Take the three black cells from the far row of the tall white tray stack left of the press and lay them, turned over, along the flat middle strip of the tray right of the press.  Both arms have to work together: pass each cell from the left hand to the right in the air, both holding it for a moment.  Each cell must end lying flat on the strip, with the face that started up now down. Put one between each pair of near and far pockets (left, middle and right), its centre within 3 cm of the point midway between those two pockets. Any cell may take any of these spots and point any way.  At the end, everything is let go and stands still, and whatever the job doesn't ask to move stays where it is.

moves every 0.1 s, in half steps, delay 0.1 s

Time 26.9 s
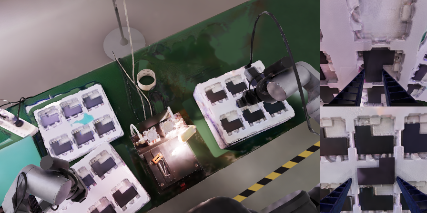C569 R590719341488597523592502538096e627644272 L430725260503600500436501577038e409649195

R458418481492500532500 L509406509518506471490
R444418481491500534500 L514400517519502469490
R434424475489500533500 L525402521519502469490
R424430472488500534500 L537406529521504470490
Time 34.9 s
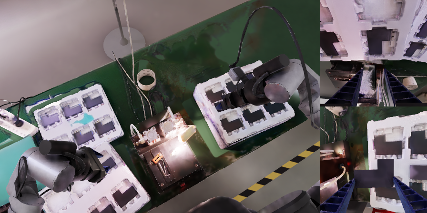C569 R563707331467593517589525537079e625646273 L452711278522597513440504580047e414652206

R511520504505500487490 L489526494491498513500
R513522505505500482490 L489526496491496516500
R510520503504498484490 L494526494492498514500
R510516503502500488490 L493522496493498512500
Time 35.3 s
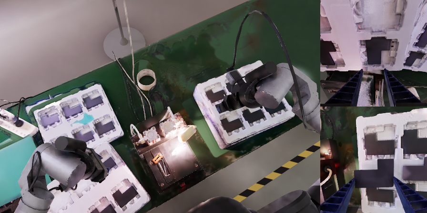C569 R565713332477595520591514538079e624646275 L450717276513599507438502579047e415653210

R508512502503500490490 L495516497495498509500
R506508501502498492490 L495512497496498507500e499484511
R503508499502498492490 L495514497493498508500e499482515
R502510501503500490490 L491514500494498511500
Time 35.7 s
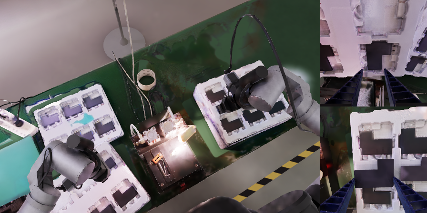C569 R567715332484596522592506539079e623646276 L450720276506600504438501578047e416652213

R500512500501500489490 L496514500495496509500
R500508500502500492490 L496512498496498507500
L496506498
L496502498
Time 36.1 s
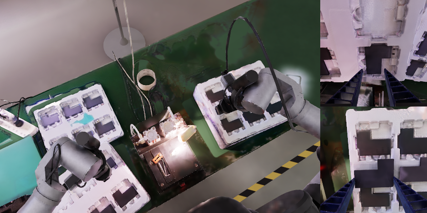C569 R567717333490597524592500539079e621647278 L449722276501600501437500578047e418651215

hold
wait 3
R502508501 L497510501
R502514501 L497516501
R500514500 L501514498
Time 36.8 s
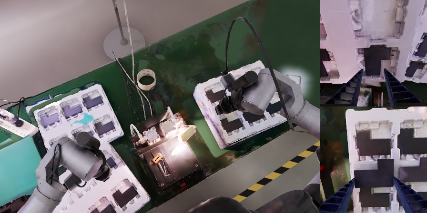C569 R567718333490596524592500539079e621647278 L448723276500600501436500577047e418652215

R501512498 L501512498
R501512498 L500514500
R503512499 L503514499e500494504
R503512499 L503512499e498492504
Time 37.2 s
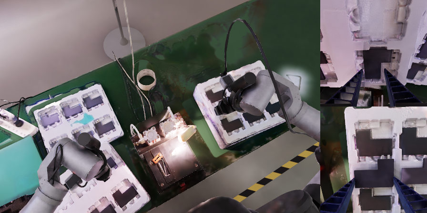C569 R567720333490596524592500539079e621648278 L449726276501600501437500577047e418652215

R503512499 L497508501
R501510498 L497508501
R501508498 L500506500
R501506498 L501504498
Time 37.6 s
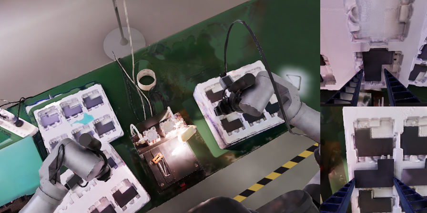C569 R567721333490597524592500539079e621649277 L448727276500600501436500577047e418652215

R503504499
R503504499498498499514 L502502501500500500482
R503504499498498499511 L502502501500500500482
R500502500500500500507 L503502499498500499491
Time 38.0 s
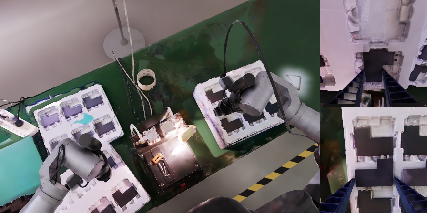C569 R567722333490597523592500539089e621649277 L448727276500600501436500577038e418652216

L502502501498500499492
L500502500500500500492
L500502500500500500492
hold
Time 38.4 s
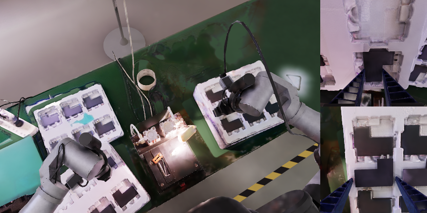C569 R567722333490597524592500539089e621648277 L448727276500600500436500577038e417651215

hold
R500478500498500504510 L501480498502500496490
R498456499498500508510 L501458498504500493490
R499428502496500520505 L502428505512502482490
R495414497492500532500 L504412509518506471490
R490408501492504535500 L508410511522504469490
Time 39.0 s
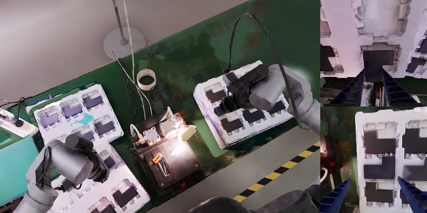C569 R565711331478596519591513540099e624645276 L450718276511599505438503578038e414648211

R480412496491504534500 L514414512522502469490
R469418490489502533500 L521416516519504469490
R462420486489500533500 L523416520519504469490
R451428480488500534500 L528418524522502469490e497510480
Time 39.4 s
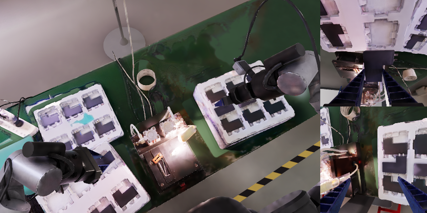C569 R559693329454588512584539537099e626642273 L454700278535592517442507581038e410645202

R443430480488500534500 L530422525521502470490e501518485
R437436477486500534500 L540426527522504469490
R434440475485500535500 L543426530522502469490
R430446473485498535500 L546432532521502470490
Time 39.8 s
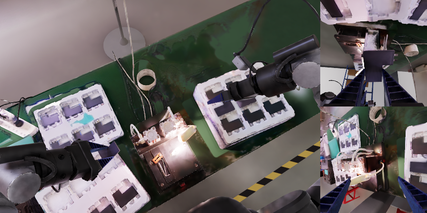C569 R546679324433574503571563532099e625646274 L462684283556578529446508584038e410648200

R428446474486498534500 L550434534522502469490
R429448472485498533500 L551436532522502469490
R428448470484496534500 L551438532521502470490
R428448470484496534500e466544509 L552438533522502469490
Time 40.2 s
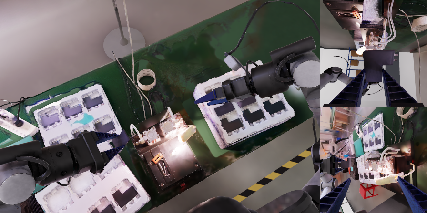C569 R531668318416555495552582524099e620652275 L473671290572558538449507586038e413654201

R426448469485494533500 L552438533522502469490
R426446469485494533500 L552438533522502469490
R428446470483494532500 L552436533523502470490
R429448468483492532500 L551436532522500469490
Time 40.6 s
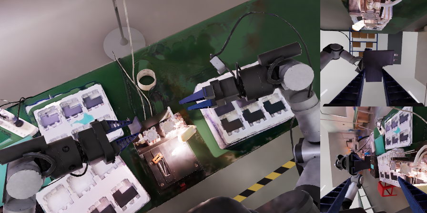C569 R515657311406531486529594514099e613661277 L485658297583533544452504588038e419662205

R427448467482492533500 L552436531522500469490
R440456472482492533500 L543446526521500470490
R452464479483490532500 L536454522521500470490e562552520
R475482491490494518500 L516476513512500482490e542534511
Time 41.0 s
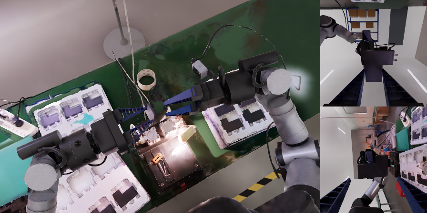C569 R501646305403502477502600501099e603670277 L497645303588503547453500588038e428671209

R494496499 L501492503503500495490
R501498503 L495496502
L497496501
L497496501
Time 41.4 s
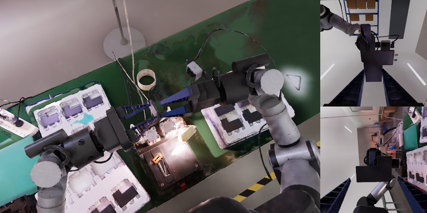C569 R500646304403500476500600500099e600672277 L497645304588500547453501588038e432674211

L497496501
hold
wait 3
R492500498500500500491
R488500498500500500491
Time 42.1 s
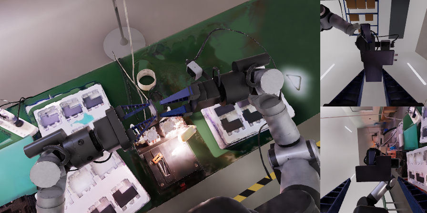C569 R499645304403500476500600500097e600672277 L497644304588500547453500588038e431674211

R487500495500500500495
R485498494
R483498493
R487498495
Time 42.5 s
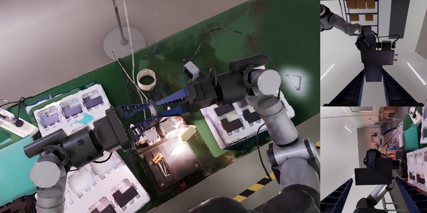C569 R497645304403500477500600500090e599672278 L497644304588500547453500588037e431674211

R493500496
R495500497
R496500498
R496500498500500500480
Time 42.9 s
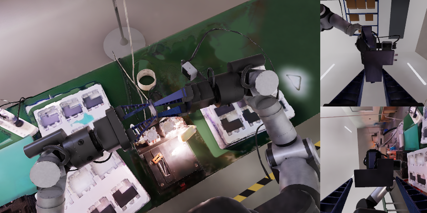C569 R496645304403500476500600500090e599672278 L497644304588500547453500588037e431674211

R496500498500500500480
R496500498500500500490
R498500499500500500492
R499500497500500500492
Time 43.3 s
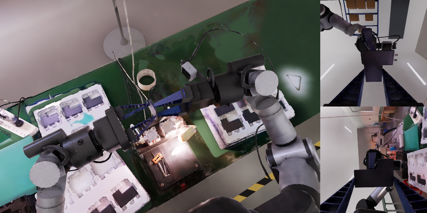C569 R496645304403500477500600500079e599672278 L497644304588500547453500588037e431674211

R499500497500500500492
hold
hold
L503500499500500500514
L503500499500500500510
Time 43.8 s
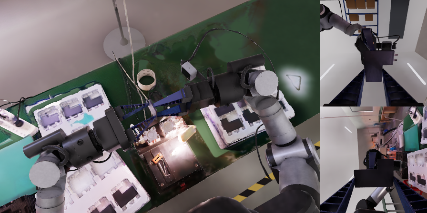C569 R495645304403500477500600500079e599672278 L496644304588500547453500588039e431674210

R519502511501502494490 L482500488500500500505
R539502524504504489490 L461500476
R557510533510506482490 L442502473
R563520535512506479490 L438502468
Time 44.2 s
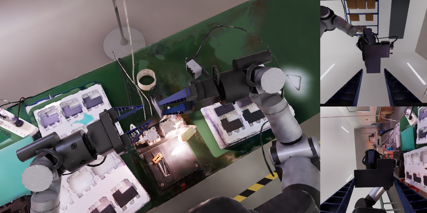C569 R502646306403508478508600504079e603668279 L490644300589500546454500589047e429673207

R561520534512508479490 L437502470
R560522533512506479490 L449502477
R561528531512506479490 L459500482
R562530532512506479490 L463500484
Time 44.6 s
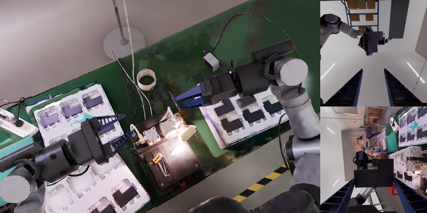C569 R513650311404523482521597511079e610662279 L481644295588500547453500588047e426673202

R541518520507504488490 L475502491
R540518522507504488490 L490502497
R555530525511504481490
R563534530512506477490
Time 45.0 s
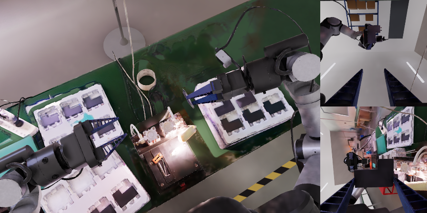C569 R522655315407535486532593516079e614658279 L477644293588500547453501588047e425672201

R540520519507504488490
R538520518507504488490
R553532524511504481490
R563536527510504478490
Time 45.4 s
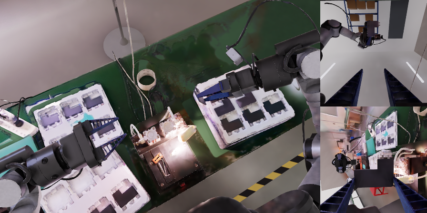C569 R532661320412546491544587522079e618653277 L477644293588500547453501588047e425672201

R541520518505504487490
R540520519508504486490
R554530523511502481490
R563534527510502478490
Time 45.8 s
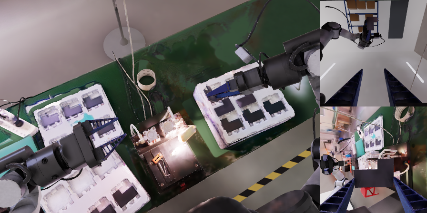C569 R542667323418557496554580526079e621649276 L477644293588500547453501588047e425672200

R541520518505502487490e518470492
R539520517505504487490e521468491
R556534523509504480490
R563536527511502476490
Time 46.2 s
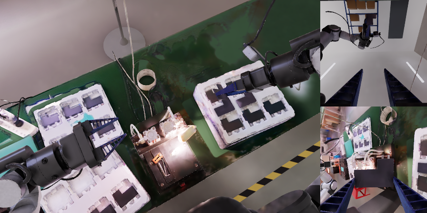C569 R551672327426567500564571530079e624644275 L477644293588500547453500588047e425672200

R539520517506502485490
R540520515505502487490
R556530522509502480490e514472492
R564534526510502478490e514466492
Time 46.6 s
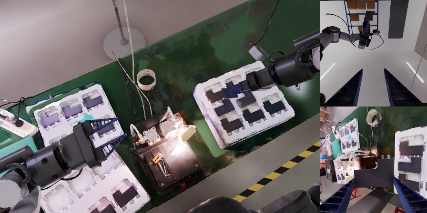C569 R562679332436577505574559533079e626640274 L477644293588500547453500588047e425672200

R539522517506502485490
R540522515503502486490
R556528523509500480490
R565536527508502477490
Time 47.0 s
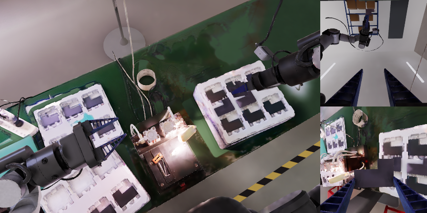C569 R570684335445583509580549536079e628637273 L477644293588500547453500588047e425672200

R539520517505502487490
R540520515506502485490
R554528523507500479490
R560532524508500477490
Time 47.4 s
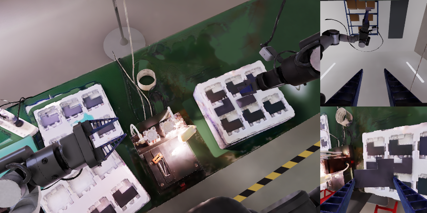C569 R580690339456589513585537537079e628635273 L477644293588500547453500588047e425672200

R539518517505502487490
R540520515503500486490
R556530523507500479490
R561532526509500475490
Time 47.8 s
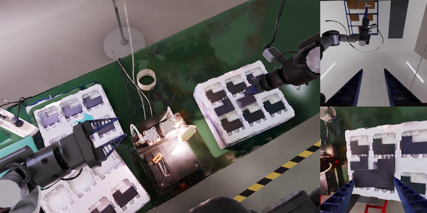C569 R590695343468593517589524538079e628634273 L477644293588500547453500588047e425672200

R540518515506500485490
R540522515503500486490
R554532523507500479490
R559536525506500476490
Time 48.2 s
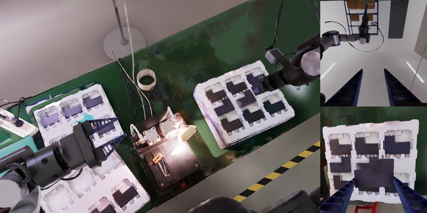C569 R601703347483596522592508539079e628633273 L477644293588500547453500588047e425672200

R535520515503500486490
R529520514
R534524516
R536530513501502498490
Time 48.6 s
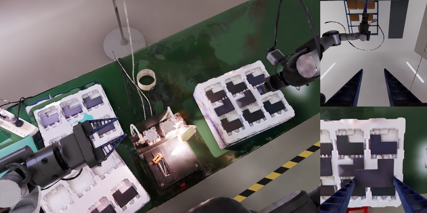C569 R609708350489597523592501540079e628634274 L477644293588500547453500588047e425672200

R525518513
R518516510
R513518509
R511518506
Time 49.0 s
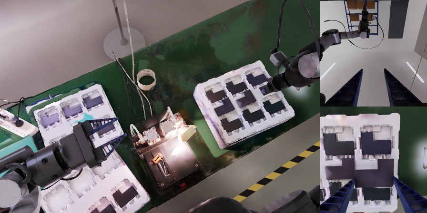C569 R612712351489597523592501539079e627637275 L477644293588500547453500588047e425672200

R508512507
R509510505
R507508504
R504508505
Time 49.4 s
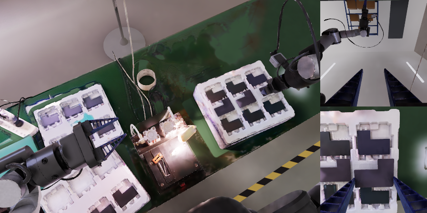C569 R614716352489597523592501539079e626639275 L477644293588500547453500588047e425672200

R503510504
R503510504
R504504502
R503500504
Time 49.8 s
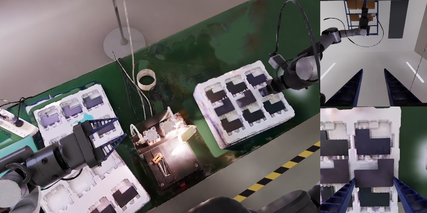C569 R614718352489597523592501539079e626640275 L477644293588500547453500588047e425672200

R503498504
R503498504
R503498504
R503498504
R503498504
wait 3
